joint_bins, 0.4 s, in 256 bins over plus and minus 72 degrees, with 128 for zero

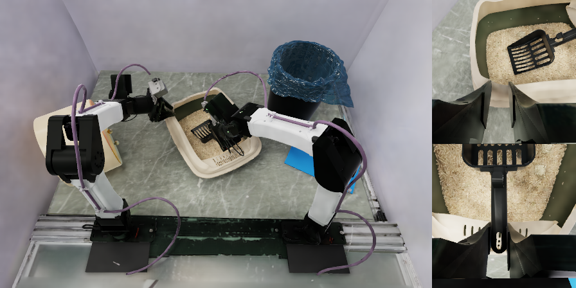R joints 49 103 78 -40 9 10, 280 -20 94, 40 21 -89, 58 -81 7, 22. L joints 1 98 60 -6 59 44, 403 178 134, 40 -85 -35, -91 -40 -8, 26. Camera -196 20 848, 54 -1 -84, 1 -100 2

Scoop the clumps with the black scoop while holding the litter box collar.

128 128 128 128 129 128 0 128 128 127 129 128 128 78
